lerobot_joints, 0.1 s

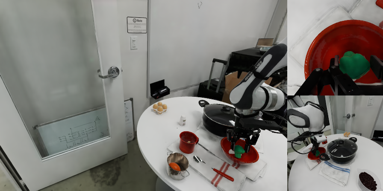R joints 13 50 -8 -119 46 148 7, 454 56 62, -24 26 -94, 70 71 1, 52. Camera 333 715 603, 72 -52 -46, -58 -82 0
{"j1.pos": 13.4, "j2.pos": 50.4, "j3.pos": -8.4, "j4.pos": -118.7, "j5.pos": 46.2, "j6.pos": 147.8, "j7.pos": 6.9, "grip.pos": 62}

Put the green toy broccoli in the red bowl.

{"j1.pos": 13.3, "j2.pos": 51.7, "j3.pos": -8.4, "j4.pos": -117.9, "j5.pos": 45.7, "j6.pos": 149.1, "j7.pos": 7.1, "grip.pos": 14}
